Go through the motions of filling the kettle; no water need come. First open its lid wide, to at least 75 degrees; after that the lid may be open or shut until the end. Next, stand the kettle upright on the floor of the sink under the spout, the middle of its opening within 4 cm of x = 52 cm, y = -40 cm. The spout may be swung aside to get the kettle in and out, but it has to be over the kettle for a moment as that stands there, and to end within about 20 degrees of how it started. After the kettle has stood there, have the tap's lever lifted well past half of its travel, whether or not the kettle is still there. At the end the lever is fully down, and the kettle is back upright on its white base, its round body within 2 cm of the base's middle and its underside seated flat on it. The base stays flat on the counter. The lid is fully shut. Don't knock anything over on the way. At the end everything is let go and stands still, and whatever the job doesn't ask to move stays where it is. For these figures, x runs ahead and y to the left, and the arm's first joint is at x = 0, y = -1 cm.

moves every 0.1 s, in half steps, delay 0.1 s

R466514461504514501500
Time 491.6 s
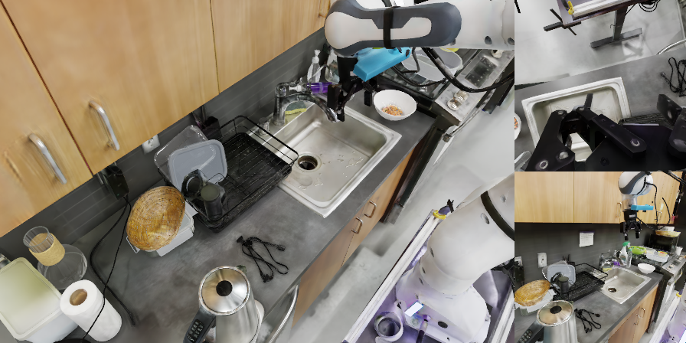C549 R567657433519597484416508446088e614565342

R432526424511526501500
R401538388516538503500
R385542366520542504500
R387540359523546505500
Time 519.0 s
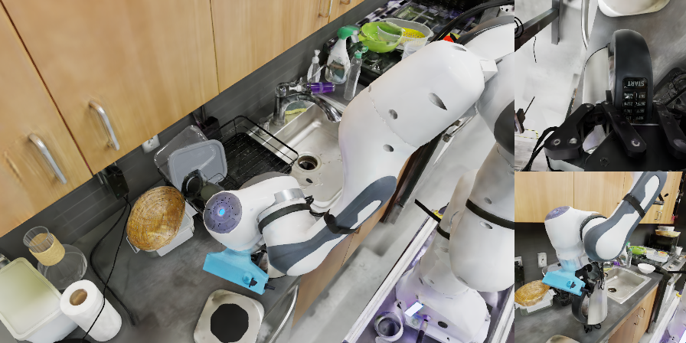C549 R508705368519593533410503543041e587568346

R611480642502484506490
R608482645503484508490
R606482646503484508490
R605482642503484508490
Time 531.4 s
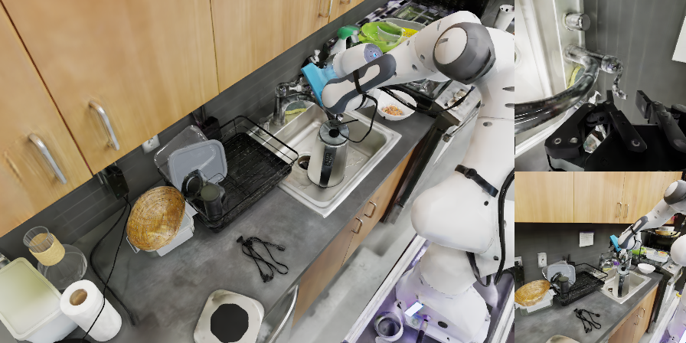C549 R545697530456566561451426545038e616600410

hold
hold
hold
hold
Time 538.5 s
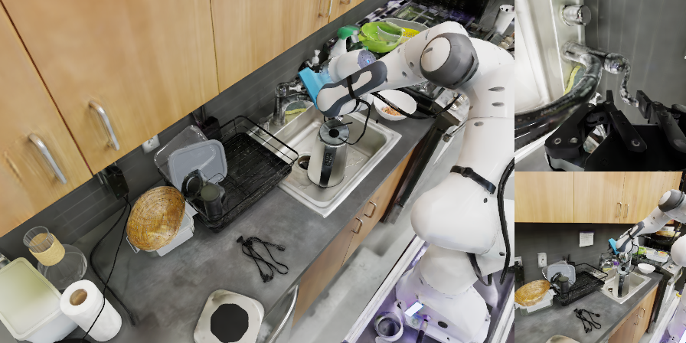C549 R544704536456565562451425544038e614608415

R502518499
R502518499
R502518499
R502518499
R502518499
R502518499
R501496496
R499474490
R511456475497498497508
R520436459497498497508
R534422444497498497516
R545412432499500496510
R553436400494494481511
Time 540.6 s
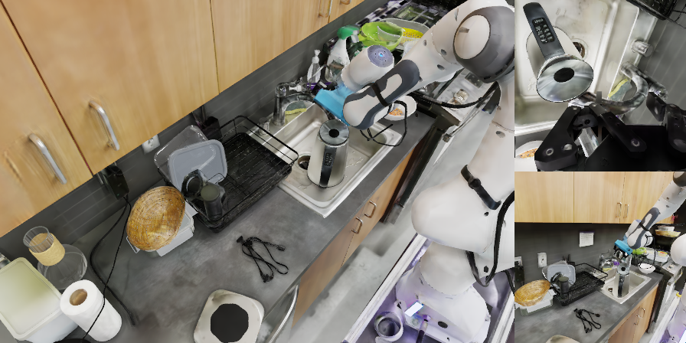C549 R560705496476587544418458539066e612581391

R536550374485480437500e424464437
R530560401487482443500e430484469
R524566427489484449500
R518574465495490466500
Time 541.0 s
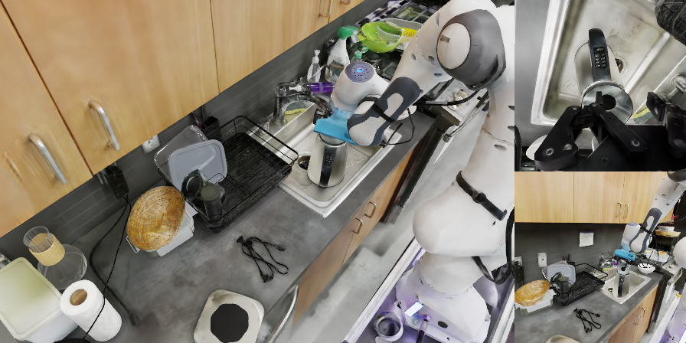C549 R565717477499594534406488531066e602577386

R516584497499496479500
R514598529501500491500
R509608552
R495580554
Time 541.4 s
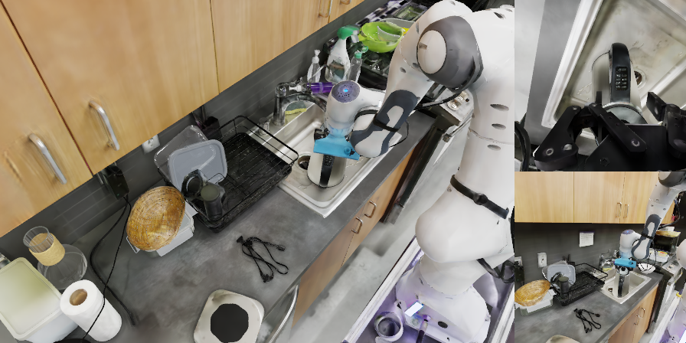C549 R570730472510595531404501528066e597581390

R484548546
R477516537
R474492530507498502500
R475482525507498502500
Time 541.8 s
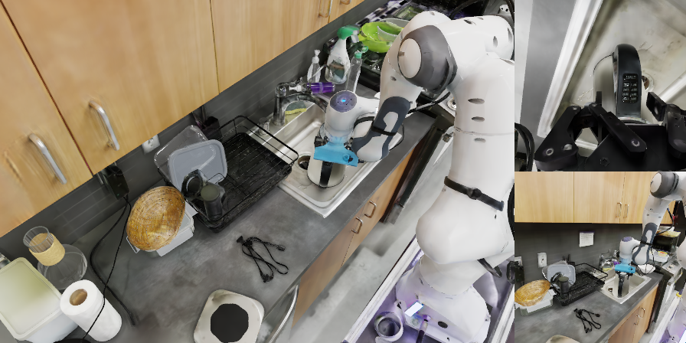C549 R571740475511595530404502529066e594589399

R478482522507498502500
R484484516
R492490509
R499494503
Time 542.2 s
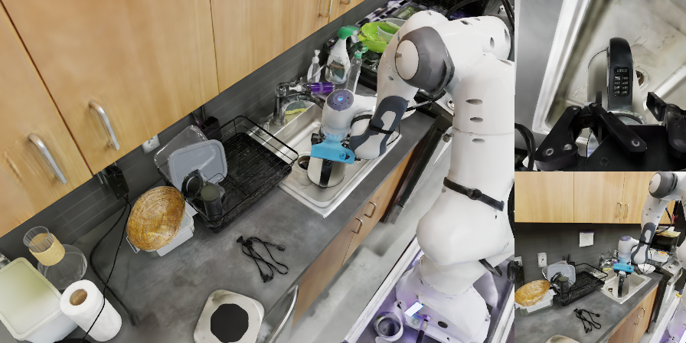C549 R569738478510594532404501528066e593589399

hold
hold
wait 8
R504528507
R509558520
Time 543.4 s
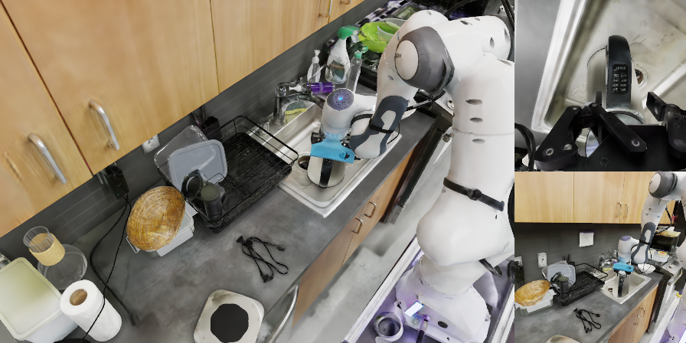C549 R568738478510594533404500528066e593589399

R511586532498498501500
R508608544
R501606546
R496596544500496500500
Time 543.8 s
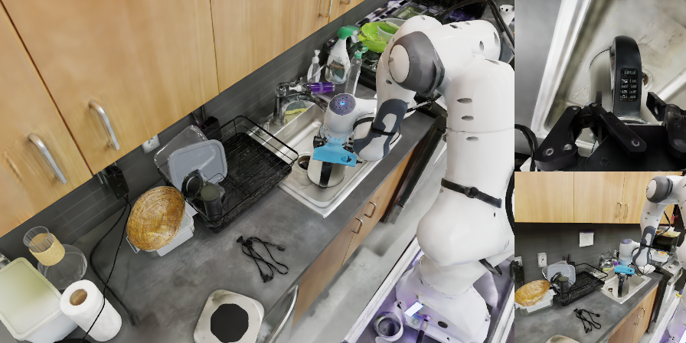C549 R571745480510594532404501528066e592594403

R491568535
R489544529
R489526523503498501494
R490518520503498501494
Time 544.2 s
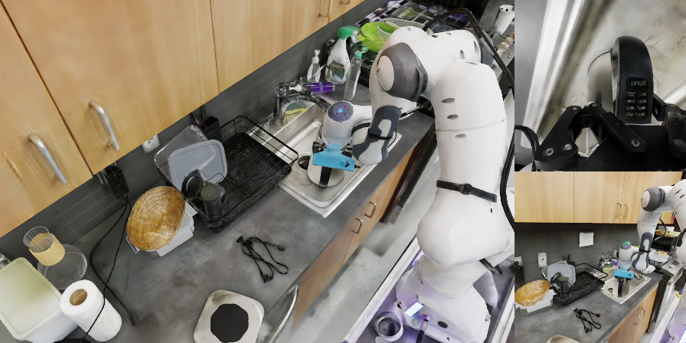C549 R572753483510594532404501527065e590601408

R493516517
R494516515
R495518510
R496514508
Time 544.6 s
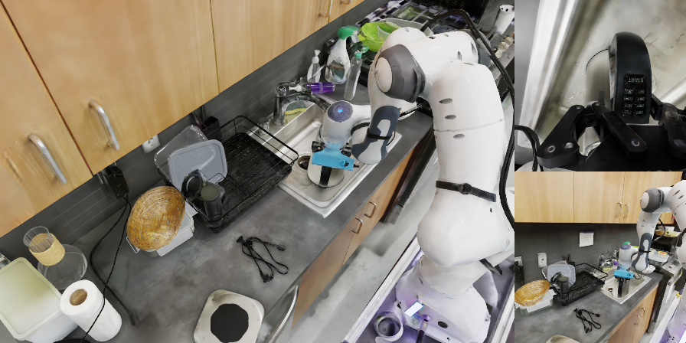C549 R571754484509594533403500526060e589602409

R497510503
R499504503
hold
R502496499
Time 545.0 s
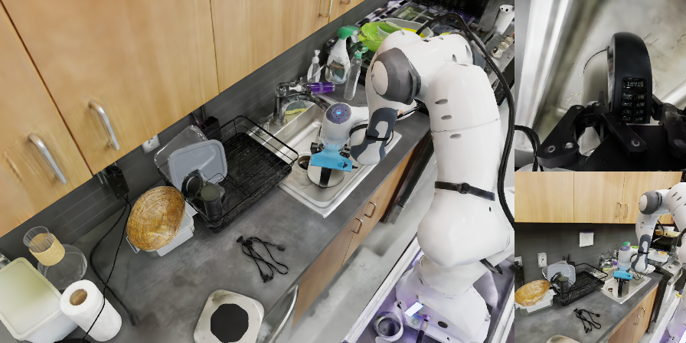C549 R570756485509594533403500526060e588604410

R502494499500500500495
R501494497500500500494
R501496497
R501496497
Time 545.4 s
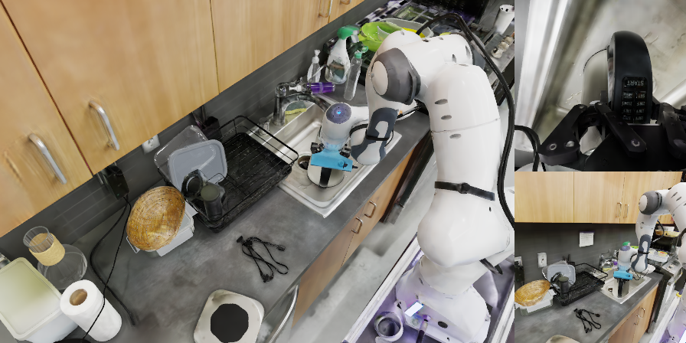C549 R570756485509594533403500526054e588604410

R501496497
R501496497
R501496497
R501496497
R501496497
R501496497
R501496497500500500460
R501496496500502500460
R501498496500502500460
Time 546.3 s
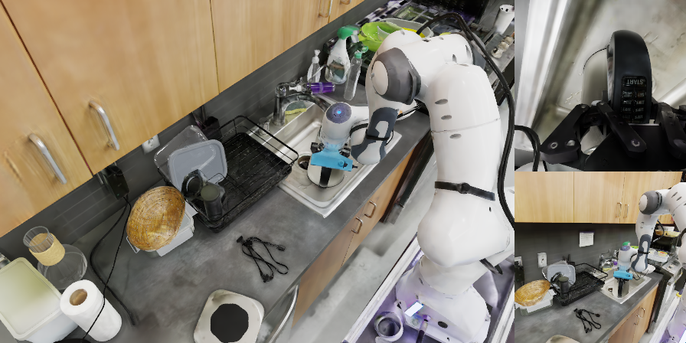C549 R570756485509594533403500526046e588604410

R499498498500500500469
R499498498500500500469
R499498498500500500469
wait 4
R499482503508500497490
R499468509513500496490
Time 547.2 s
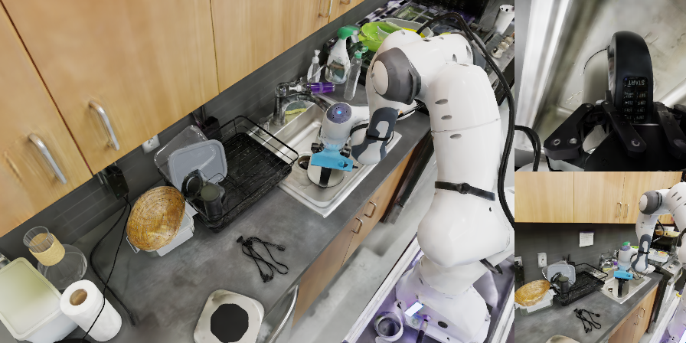C549 R571756485509594533403500526041e587604409

R499468511513500496490
R498468518511500496490e468488479
R496468527510500499490
R496468533508498499490
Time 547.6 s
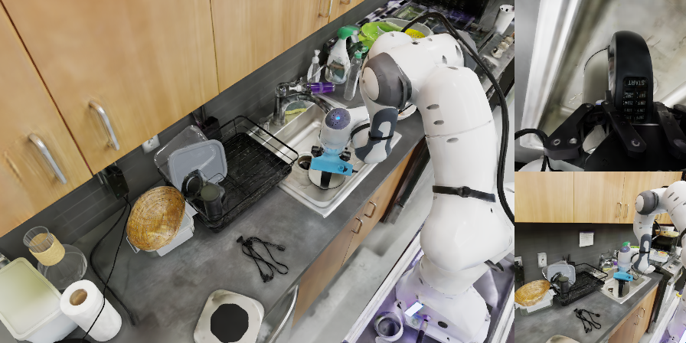C549 R571756482511593535404501527041e583604407

R498468537508498499490
R498468539506498500490
R498470537506498500490
R495470535506498500490
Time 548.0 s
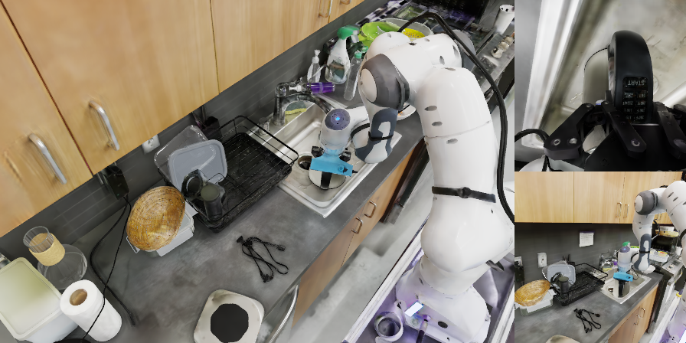C549 R571755482511593536404501527041e582604407

R496474527
R497482516
R499492504
R503500495
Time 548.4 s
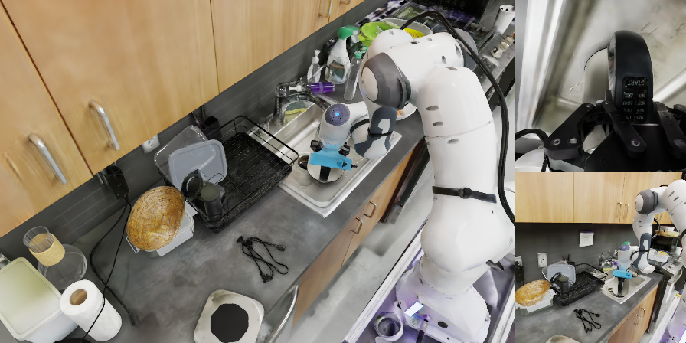C549 R570751487511591539403500526041e582603406

R503506491
R505506490
R503506491
R502504493
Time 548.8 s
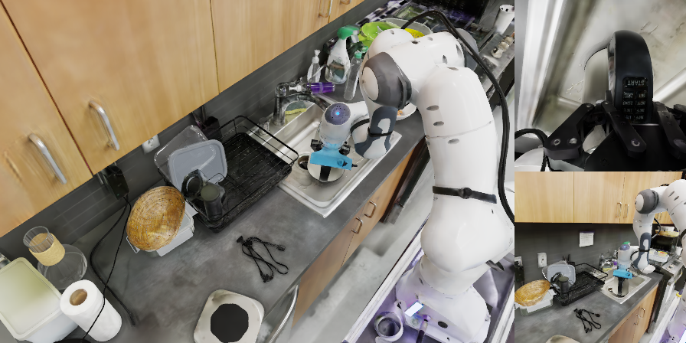C549 R570751487511592539403500526041e582602406

hold
hold
hold
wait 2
R499498504
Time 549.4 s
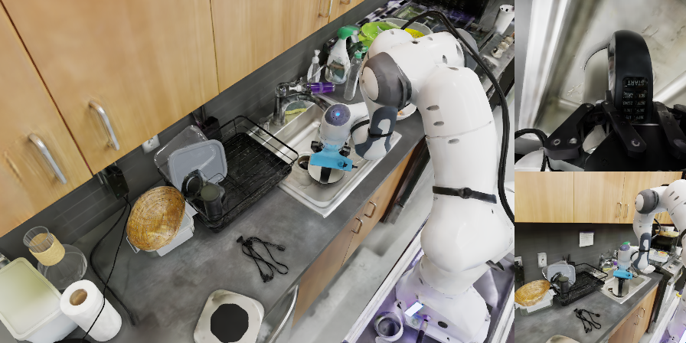C549 R570752486511592538403501526041e582602406

R499498504
R499498504
R499498504
hold
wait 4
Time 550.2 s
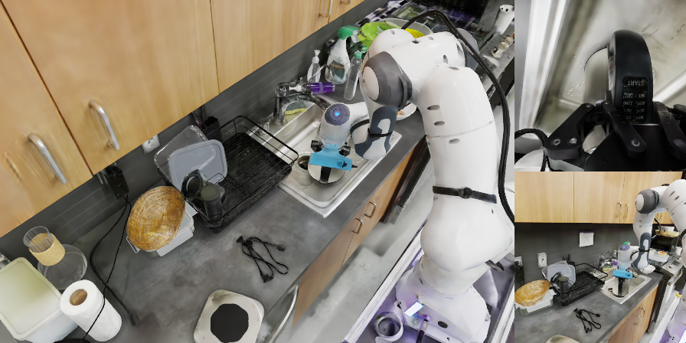C549 R570752486511592538404501527041e582602406

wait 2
R496504480496500501490
R489506461491500503490
R483506438491502503490
R479504418492502503490
R478496410496504499490
R475488407
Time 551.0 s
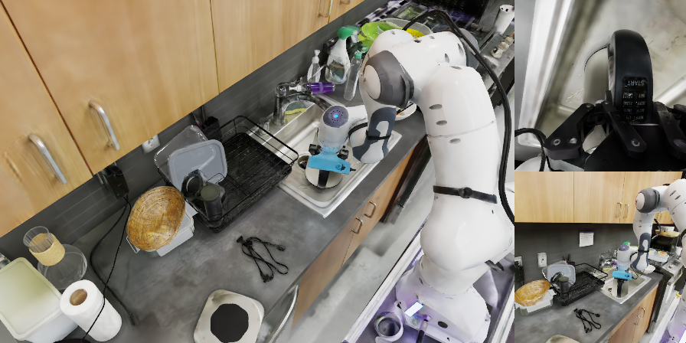C549 R568753480510593535404500526041e582602406

R480472416
R487460424502506499490
R495440436502506499490
R502426444502506499490
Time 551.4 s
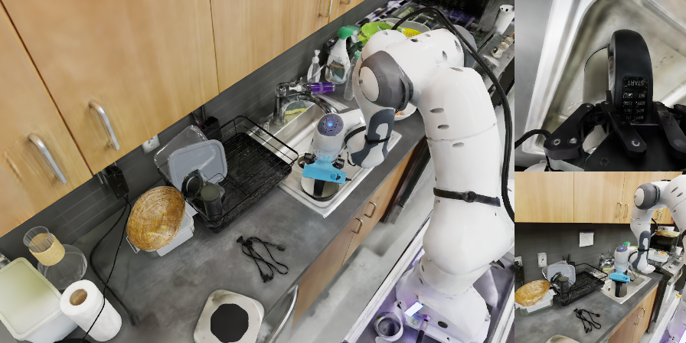C549 R562752470510594534404500527041e579598401

R505406452502506499490
R504392456
R501378458
R496368457
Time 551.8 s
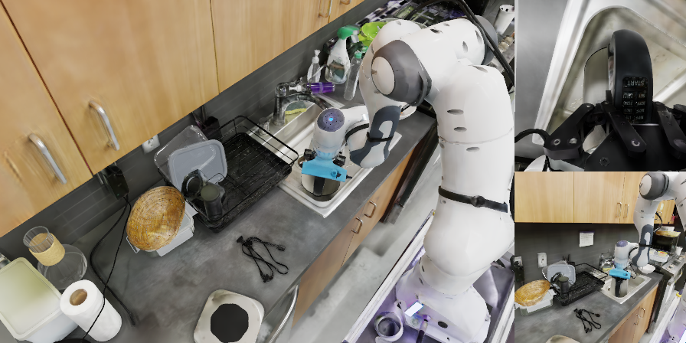C549 R561742465511593534404500529041e582589393

R494358458
R497350461
R498344456
R497342453
